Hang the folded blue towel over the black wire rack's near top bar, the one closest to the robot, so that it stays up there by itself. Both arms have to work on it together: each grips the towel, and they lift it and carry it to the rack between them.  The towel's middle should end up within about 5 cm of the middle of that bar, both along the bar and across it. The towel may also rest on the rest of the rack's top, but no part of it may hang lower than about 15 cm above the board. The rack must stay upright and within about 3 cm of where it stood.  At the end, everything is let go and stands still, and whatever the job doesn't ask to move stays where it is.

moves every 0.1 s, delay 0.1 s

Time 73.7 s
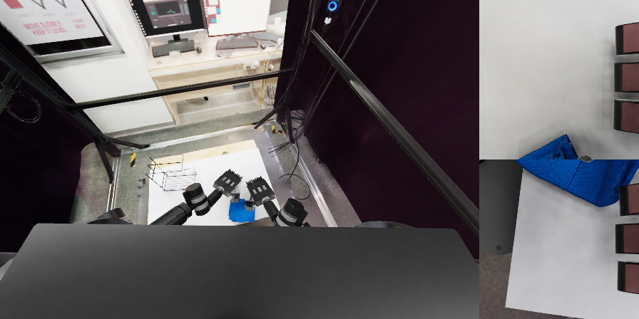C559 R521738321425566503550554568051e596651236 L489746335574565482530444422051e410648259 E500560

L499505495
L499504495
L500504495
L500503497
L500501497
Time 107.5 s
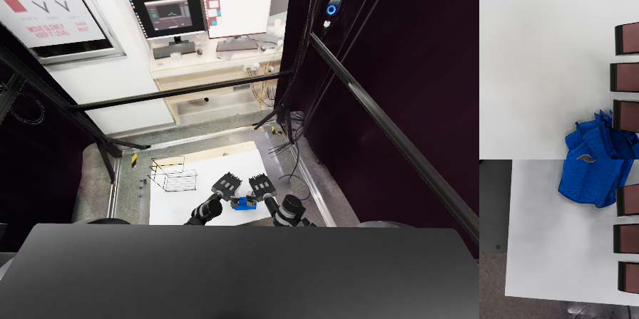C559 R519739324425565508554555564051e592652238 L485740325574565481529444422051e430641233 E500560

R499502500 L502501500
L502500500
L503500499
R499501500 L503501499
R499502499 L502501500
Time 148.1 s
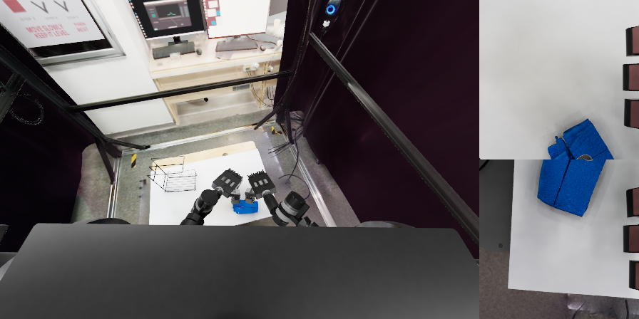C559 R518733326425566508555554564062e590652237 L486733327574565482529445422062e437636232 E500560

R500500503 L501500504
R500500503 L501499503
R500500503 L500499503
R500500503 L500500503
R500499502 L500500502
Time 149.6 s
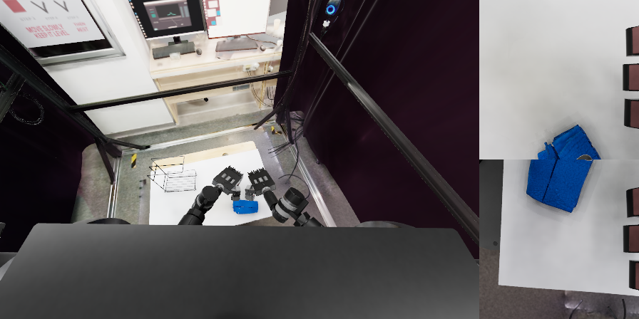C559 R518733330425566508555554564062e591652240 L486733331574565481529445422062e437636235 E500560

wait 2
R502500494500499500508 L499500495500499500507
R504500488501499501508 L497500489499499500507
R504501487 L497501487
R504501486 L497501488
R504500486 L497501488
R503501490 L497501490
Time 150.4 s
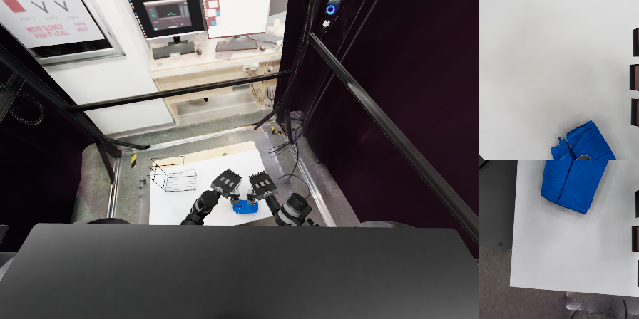C559 R520733324425565508554554565070e594653235 L485733326574565482530444423069e437636230 E500560

R503501490500500500508 L497501490500500501508
R504500488500500500508 L496501488500500501508
R504501487 L497501487
R504501486 L497501488
R504501486 L496501488
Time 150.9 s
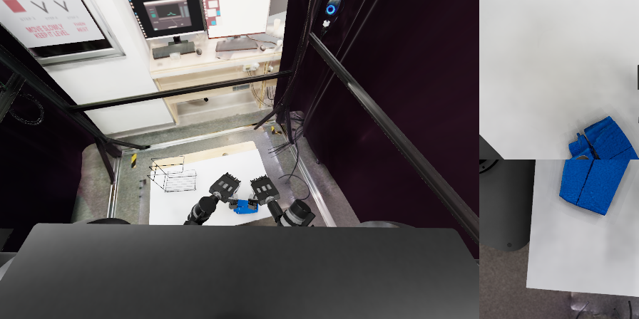C559 R521733317425565508554554565078e596653229 L483733320574565482530444423077e436636224 E500560

R503501491 L497501491e492504491
R503501491500500500508 L497501490500500500508e492504490
R503501487500500500508 L496501488500501501508
R504501486 L497501487
R504501487 L496501488
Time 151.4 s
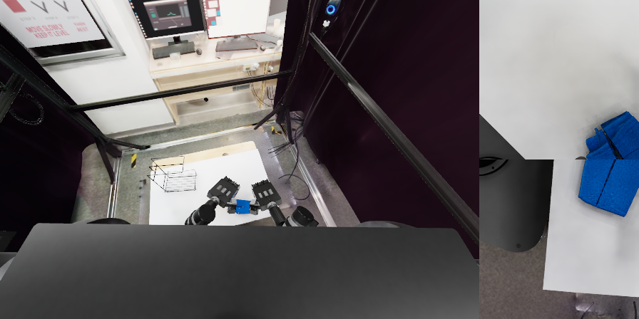C559 R523733311425565508554554565086e598653223 L481734314574565481530444423085e433637219 E500560

R504501487 L496501488
R503501490 L497501491
R503501490500500500508 L497501490500500500507
R503501488500500500508 L497501488500500500507
R504501487 L497501488
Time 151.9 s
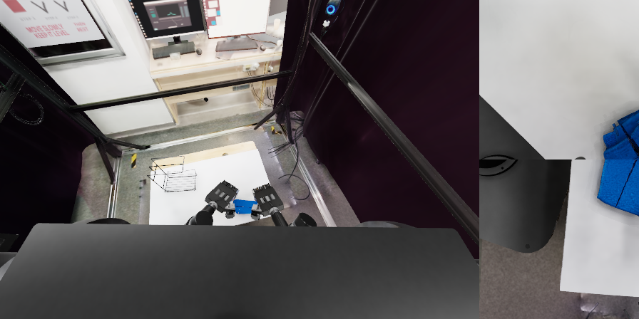C559 R525734305425565508554554565092e600652218 L479734309574565481530444423091e431637213 E500560

R504501488 L497501490
R503501490 L497501491
R502501491 L497500491
R502500493 L498500493
R502500493500500500508 L498501494500500500508
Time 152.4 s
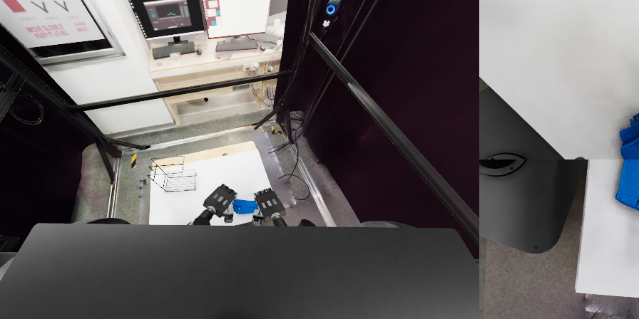C559 R526734299425565508554554565093e601652213 L477734304574565481530444423091e428637209 E500560

R502501493500500500508 L498501494500500500508e492502494
R502501494 L499500494
R502500495 L498501494
R501500495 L498501495
R501500495 L499500496
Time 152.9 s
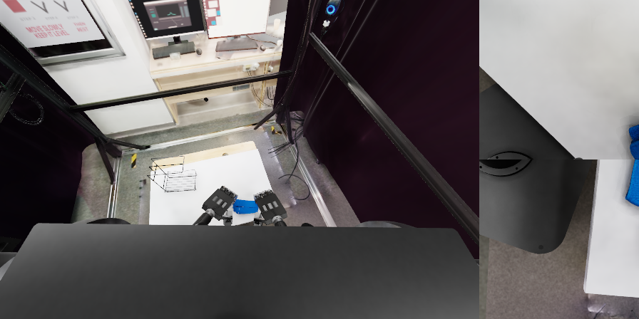C559 R527734296425565508554554565101e602651210 L476735301574565481530444423099e426638206 E500560

R501500495 L499500496
R501500496 L499500496
R501500497 L499500496
R501500497 L499500497
R501500497 L500500498
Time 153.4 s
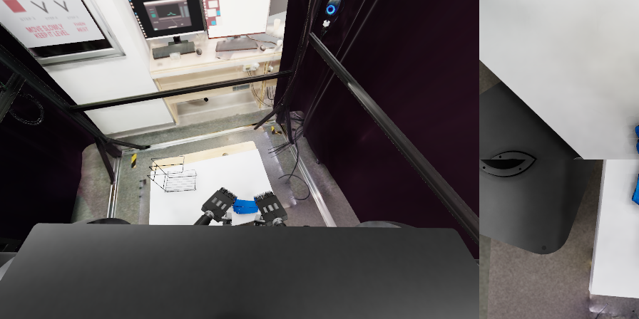C559 R527734294425565508554554565101e603651209 L475735299574565481530444423099e425638204 E500560

R501500497 L500500498
R501500498 L499500497
R501500498 L499500497
R501500498 L500500498
R501501498 L500500498
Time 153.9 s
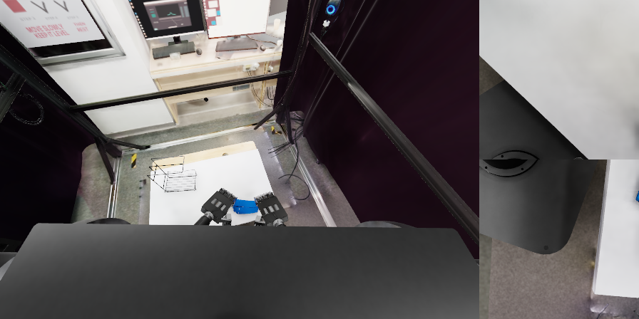C559 R528735293425565508554554565101e603650207 L475735297573565481530444423099e424637203 E500560

R501500497 L499500498
R501500497 L499500498
R500500498 L500500497
R500500498 L500500497
R501500497 L499500498
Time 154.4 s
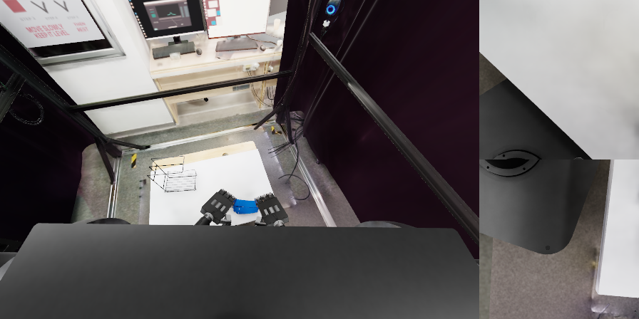C559 R528735292425565508554554565101e603650207 L475735296574565481530444423099e423637202 E500560

hold
hold
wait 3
R500503497502500501500 L500503495502500498505
R499506493504500501500 L499506490504500497505
R500508490504499500500 L497508487505501498500
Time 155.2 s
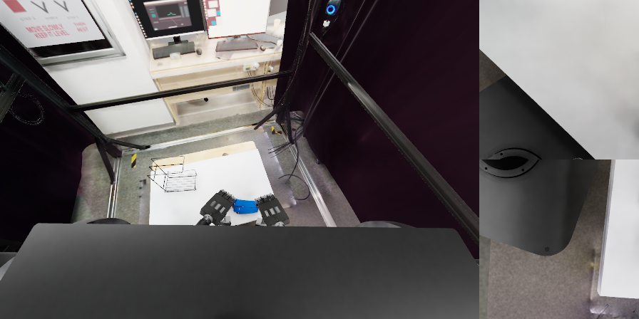C559 R528736290424564510553553566101e604650205 L475736295575564483529445422103e419639201 E500560

R500506492504499500500 L498507489504501499500
R500506493504500500505 L497507490504501499505
R500507493504500501505 L498506490504501498505
R500506493504499500500 L498507490503501498500
R500505494503499500500 L498506492503500498500
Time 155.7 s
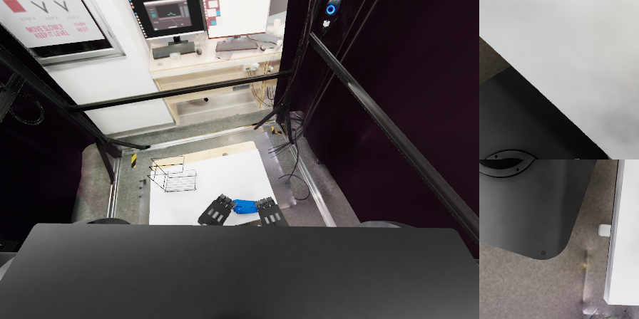C559 R528739286423562515552549570106e605650204 L474739289578562488526450417108e405644200 E500560

R500504495502500500500 L498505493503501499500
R500506497503500500500 L500505496503501499500
R498507498503500501500 L502506498
R499506499503499500500e491498496 L502507499502500499500
R499505499e489497494 L502506499
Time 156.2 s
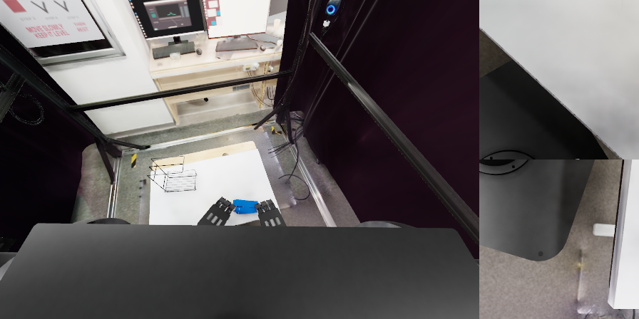C559 R527742284422560518552546572106e605651206 L474742286579560490525453415108e398647202 E500560

R499506497502500500500 L501505499502500500500
R499505498 L501504499502500499500
R499503499 L501504499
R499502500501500501500e490497494 L501503500502500500500
R499503499502500501500e488497493 L501503500
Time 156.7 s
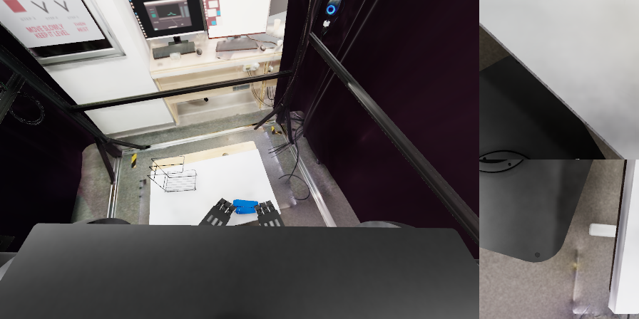C559 R527744283421559519551544574106e602650206 L474745286580559493524456414108e396648205 E500560

R500505497 L501503499501501499500
R500503499501500500500 L501502500
R500502500 L501503500501500500500
R499502499501500500500e491497497 L501502500
R499502499e489497495 L501502499501500499500
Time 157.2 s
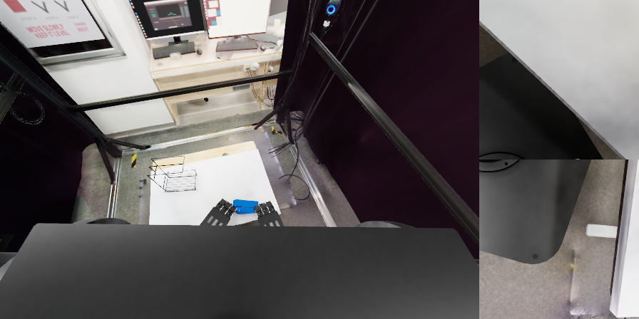C559 R527746283421558521551542575106e598650205 L475746285581558494524457413108e396649207 E500560

R500503499501500500500 L501502499
R500502500 L501502500
R500502499 L501502500501500500500
R499502499501500500500e491497497 L500502500
R499502500e489497497 L501502500501500499500
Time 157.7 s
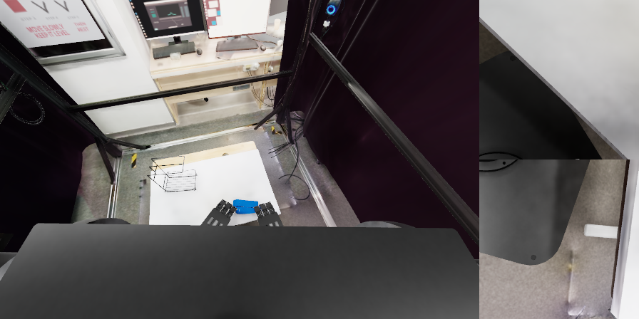C559 R527747283421557522551541576106e596649204 L475748285582558494523458412108e396650209 E500560

R500503499 L501502500
R500502499501500500500 L501502500
R500502499 L501501500501500500500
L501501500
Re493498498
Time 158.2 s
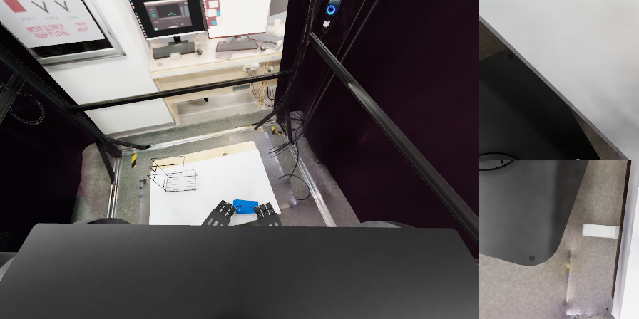C559 R526749282421557523551540576106e593648204 L475749285582557496523460412108e397650210 E500560

Re494498497 Le505498497
Le504498497
hold
hold
hold
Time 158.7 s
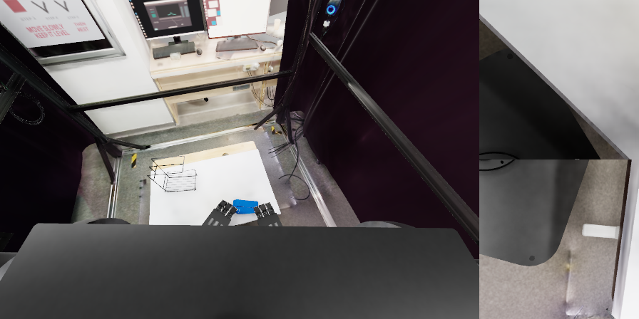C559 R526749282421557523551540576106e592648204 L476749285582557496523460411108e398650210 E500560

hold
hold
hold
R500502500 L500501500
R500503500 L500503501
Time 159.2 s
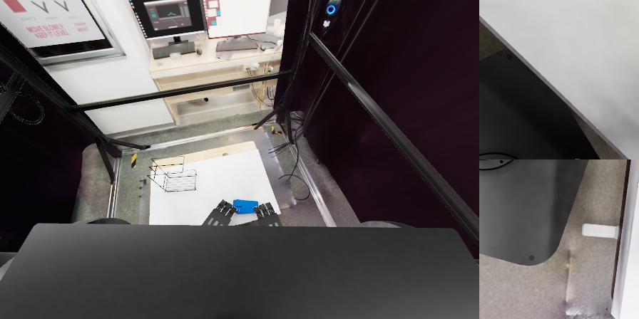C559 R526749282421557523551540576106e591648204 L476749285582557496523460411108e398650210 E500560

R499503500 L500503501
R499503500 L500503501
R500502500 L500503501
R500502500e492498499 L500502501
R500502500e491497499 L500502501
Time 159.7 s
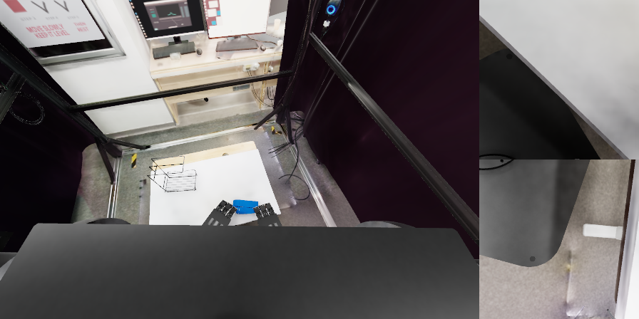C559 R526750282421557523551540576106e590648205 L475751285582557496523460411108e399650211 E500560

R501502499 L500502501e508498499
R500502500 L500502500e508498499
R500502500 L500503499
R500502500 L500502500
L500501501
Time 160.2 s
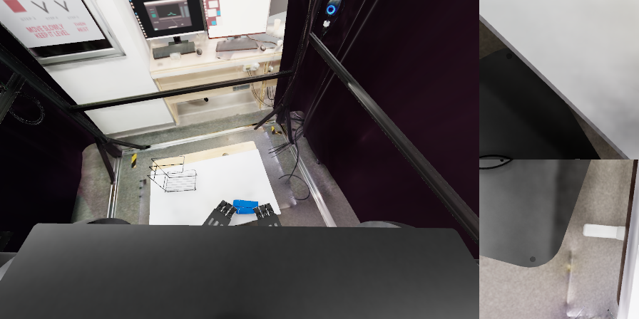C559 R526752282421557523551540576106e587648206 L475752285582557496523460411108e402650212 E500560

R500501500 L500502501
R500502500e492498502 L500502500
R499502500e491498502 L500502500
R500503499
Le506498499
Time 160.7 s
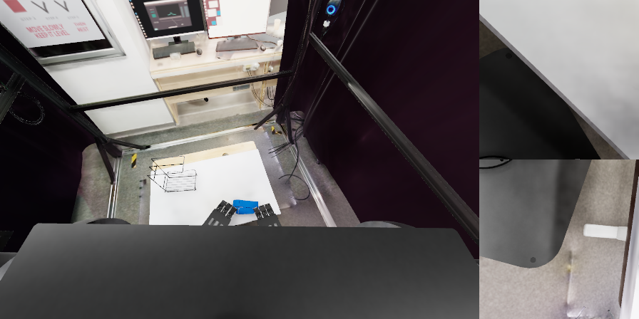C559 R526753282421557523551540576106e585647206 L475753285582557496523460411108e402650213 E500560

Le506498499
hold
hold
hold
hold
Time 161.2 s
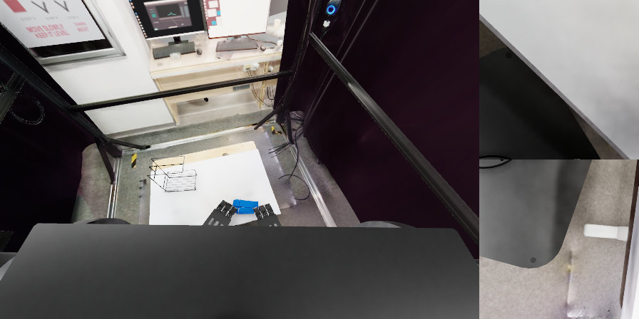C559 R526753282421557523551540576106e585647207 L476753285582557496523460411108e403649212 E500560

hold
hold
hold
L500502499
R500501499 L500503499
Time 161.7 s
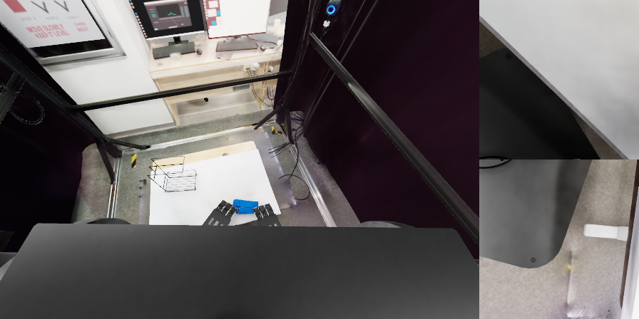C559 R526753282421557523551540576106e585647207 L475753285582557496523460411108e404649212 E500560

R500501498 L500502498
R500501496 L500501496
R500500496 L500501496
R500500497 L500500497
R500500497e494498500 L500500497
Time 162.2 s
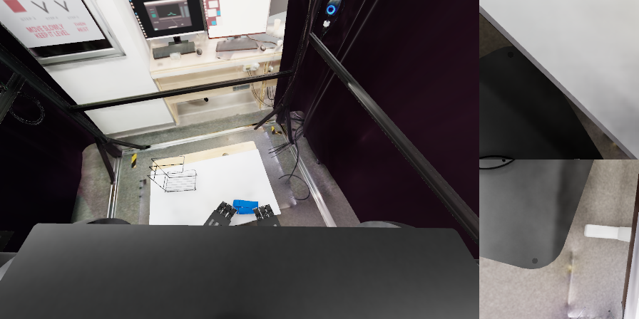C559 R526753280421557523551540576106e584647206 L475754284582557496523460411108e404649212 E500560

R500500497e494498499 L500500497
R500501497 L500500498
R500501497 L500500498
R500500497 L500500497
R500499497 L500500497e505498497
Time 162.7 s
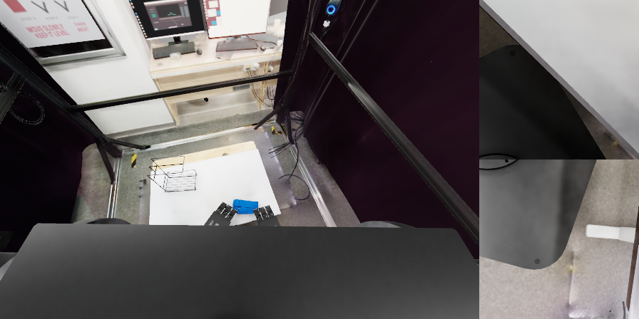C559 R526753279421557523551540576106e583646206 L475754283582557496523460411108e404649212 E500560

R499500498 Le506498498
R500500498 L500500498
R500500498 L500500498
R500500497 L500500498
R500500497 L500500498
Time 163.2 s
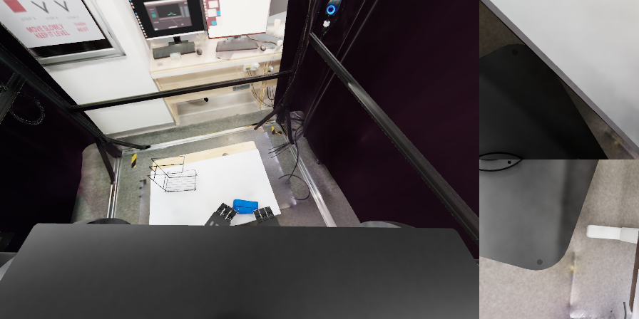C559 R526753278421557523551540576106e583646205 L475754282582557496523460411108e406648211 E500560

R500500498 L500500497
R500500498 L500500497
hold
hold
hold
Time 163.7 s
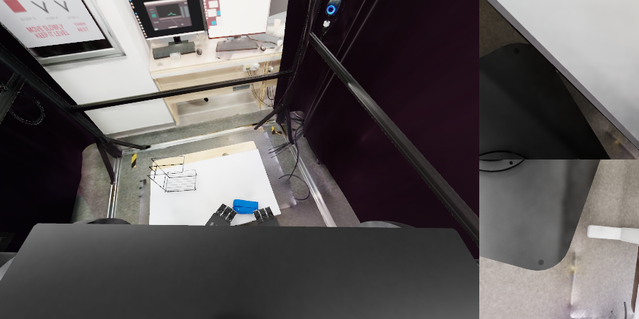C559 R526753277421557523551540576106e583646204 L475754281582557496523460412108e406648210 E500560

hold
hold
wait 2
R501494498
R502488497
R504487497
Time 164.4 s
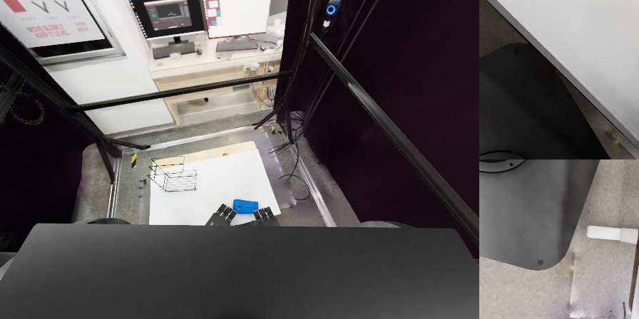C559 R526751277421557522550540576106e584646202 L475754280582557496523460411108e406648210 E500560

R503487497
R503488497
R503492498
R507495501500500500495 L499499501
R511496503499500500495 L499499502
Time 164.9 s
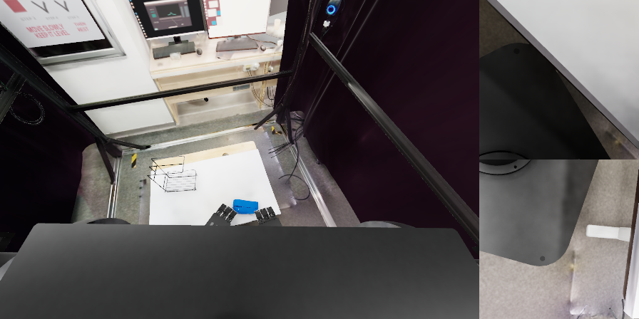C559 R528746275421557523551540576103e589644195 L475754281582557496523460411108e406648210 E500560

R513496503 L498500502
R513495504499501500500 L498500502
R509496502
R509496502499500499495 L498500503
R512496504498500499495 L496500506
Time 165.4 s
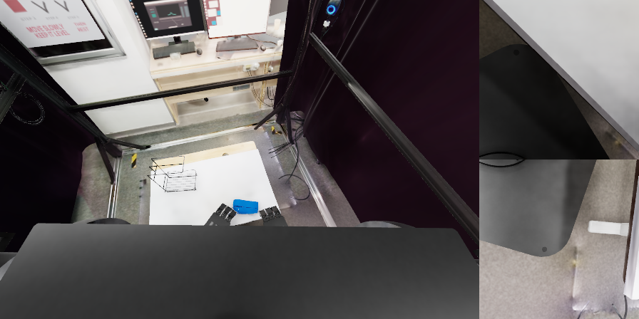C559 R533743277421557522551542575098e594643191 L475754281582557495523460411108e405648210 E500560

R513496504 L496500507
R513495504499500500500 L496499507
R509496502 L497499505
R510497502499500500496 L498500506
R512496504498500499500 L497500509
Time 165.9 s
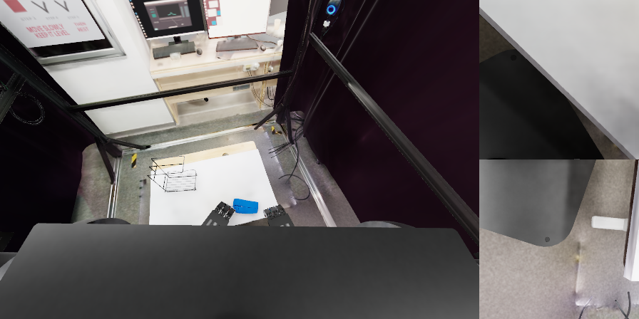C559 R539741279421558520551543574093e598642188 L473754284582557495523460411108e403649211 E500560

R513495504 L496500510
R512495504499500500500e510498496 L496500509
R509497503 L498500506
R509496502499501500495 L498500507
R510496502498501500495 L498500508
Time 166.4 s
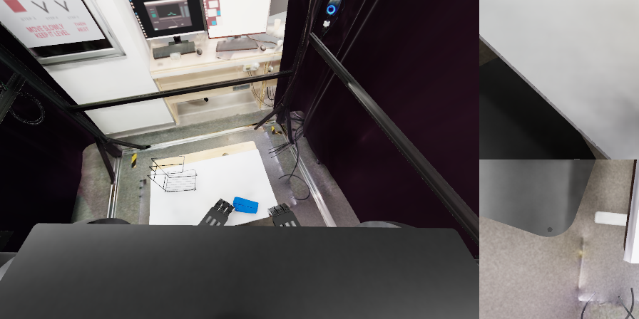C559 R545739280422559519551545573088e601641186 L472754288582557495523460411108e402650213 E500560

R509497503 L498500508
R509497503499500499500 L499500508
R508497502 L499499507
R507497502 L499499506
R506498502 L499500505
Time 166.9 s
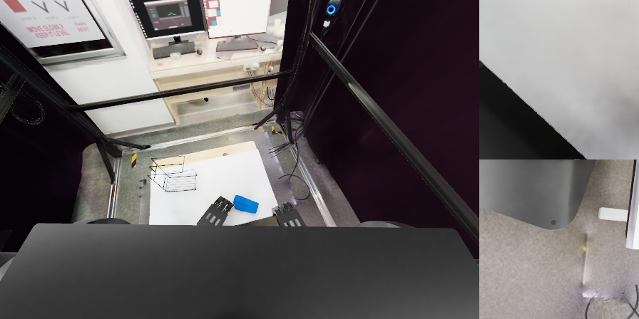C559 R550737282422560518552546572086e602640184 L471754292582557495523460411108e402650215 E500560

R505498502499500500495 L499500505
R505498501499500500495 L499500505
R505498501 L500500505
R505498501 L500500504
R504498501 L500500504
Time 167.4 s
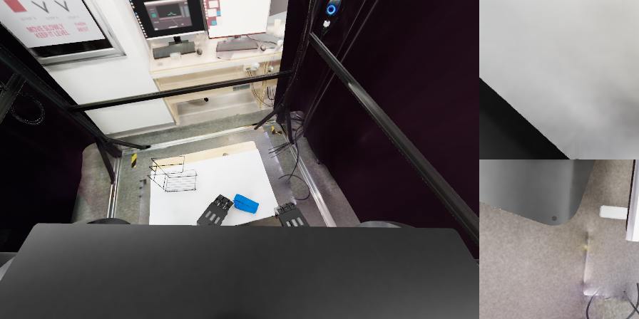C559 R552736282422560517552546572081e603639183 L471754295582557495523460411108e402651217 E500560

R503499501499500500500 L500500504
R503499501 L500500503
R503498502 L500500503
R503499501 L500499503
R503499501 L500499502
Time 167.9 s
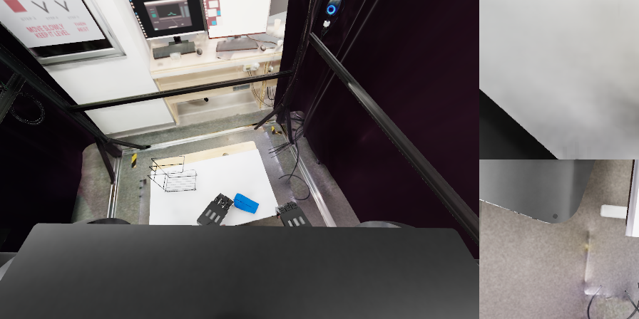C559 R554735283422561517552547571081e604639182 L471754296582557495523460411108e402651218 E500560

R502499501 L500500502
R502499500499500499500 L499500502
R503499500 L500500502
R502499501 L500500502
R502499501 L500500503
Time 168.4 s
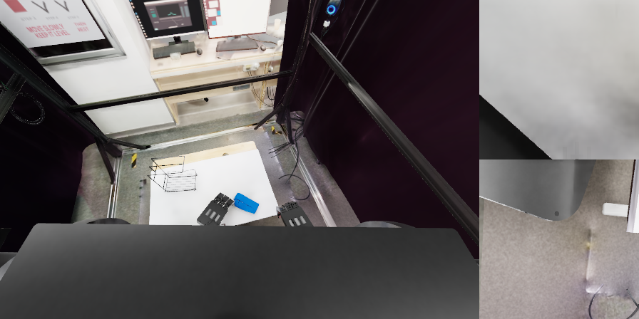C559 R555735283423561516552547571081e603638182 L471754297582557495523460411108e402651219 E500560

R502499501 L500500503
R503499501 L500500502
R503499501 L500500502
R502499500 L500499502
hold
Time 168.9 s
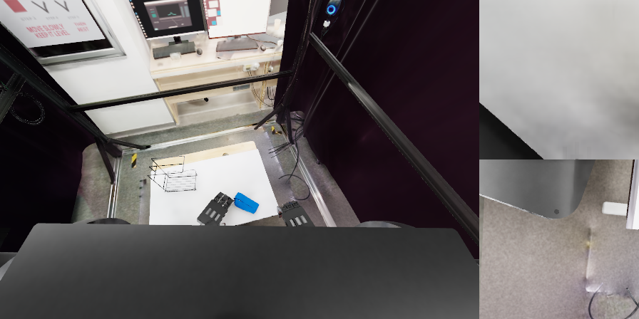C559 R556735284423561516552547571081e604638182 L471754298582557495523460411108e403651220 E500560

hold
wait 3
L502501503
L505501505
L506500509
L506499512
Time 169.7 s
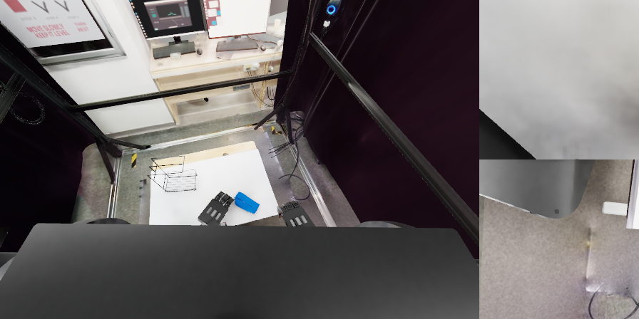C559 R557734283423561516552547571081e604638182 L472754300582557496523460411108e404651221 E500560

L506499513
L507500513
L507499513
L507499513
L506499511
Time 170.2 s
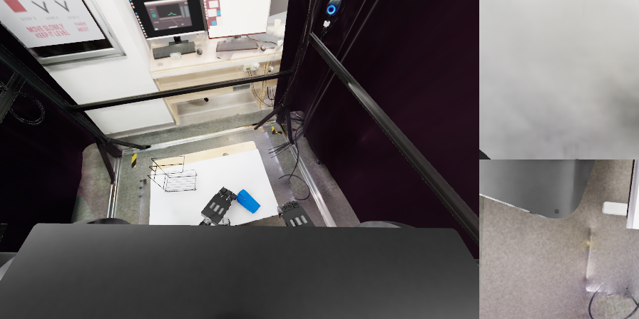C559 R557734283423561516552547571081e604638182 L475754307582557495523460412108e408651227 E500560

L507499510
L508500511
L509499512
L509499511
L506499507
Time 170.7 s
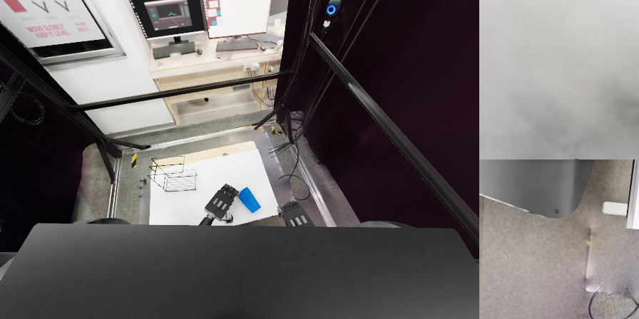C559 R557734283423561516552547571080e604638182 L479754312582557495523460412108e414650234 E500560

L507499507
L510500508
L511499509
L512498509
L508498507
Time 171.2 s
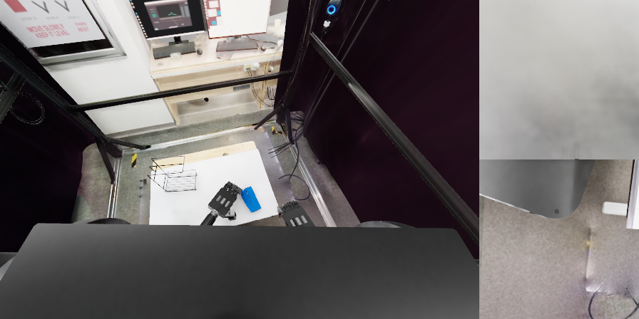C559 R557734283423561516552547571080e604638181 L484754316582557495523459412108e422647240 E500560

L507500504
L508500505e490507505
L509500505e490508504
L507501503
L507500504
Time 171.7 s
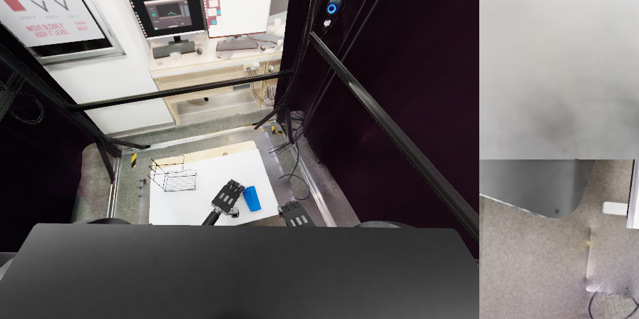C560 R562733283423561516552547571080e609638180 L493753317582557496524460412108e427647241 E500560

L506500504
L505501503
L503500502
L503501501e497502501
L504501501
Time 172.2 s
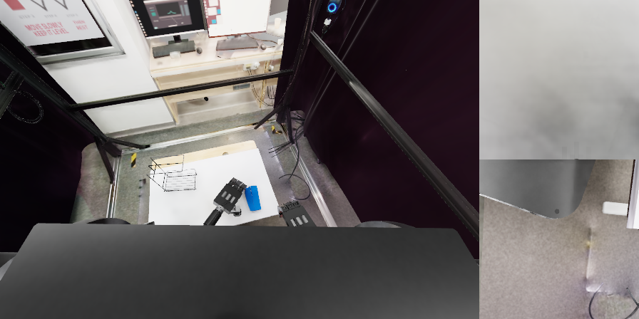C560 R562732283423561516552547571080e608637179 L495751319582557496524460412108e429646242 E500560

L504500502
L504500501
L504500501
L503501501e497503501
L502501501
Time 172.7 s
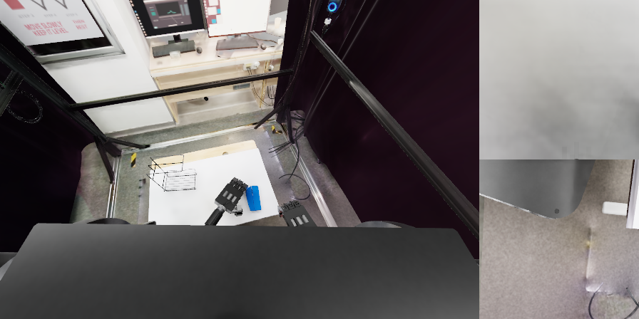C559 R561730286423561516552547571080e607635182 L496749322582557496523460412108e429644245 E500560

L503500501
L503500501
L503501501
L503501501e497502502
L503500501e496504501
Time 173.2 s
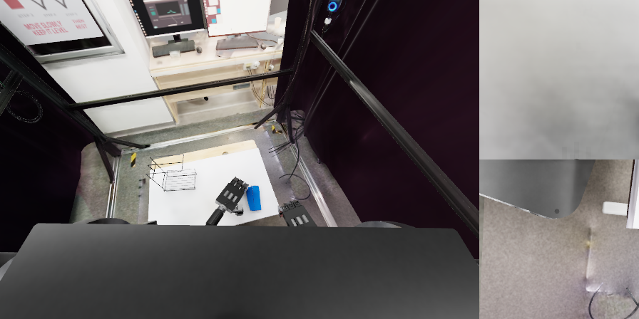C559 R561729286423561516552547571080e606635181 L498748323582557496523460412108e429644246 E500560

L502501501
L502501501
L502500501
L502501501
L502501501
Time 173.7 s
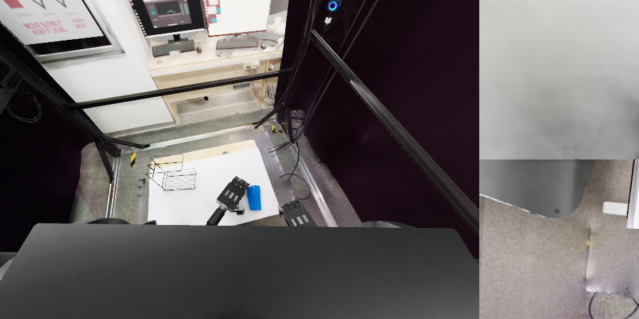C559 R561728286423561516552547571080e606634181 L499747323582557496523460412108e429644246 E500560

L502500501
hold
hold
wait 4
R496503504498500500500 L499498500
R491505507 L497495500
